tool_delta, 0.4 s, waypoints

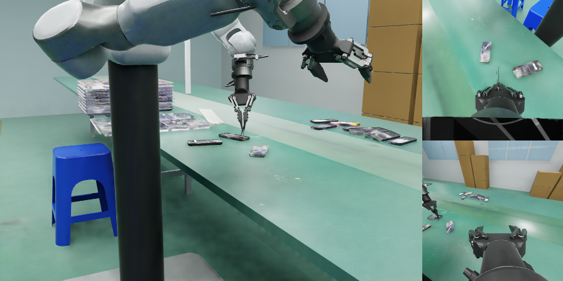R 267 60 817, 57 57 58, 73 -2 -69, 89. L 106 255 1352, 1 93 -37, -99 7 15, 7. Camera 300, 0 22 98, 100 0 0

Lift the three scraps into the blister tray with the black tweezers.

L576417524479484555499
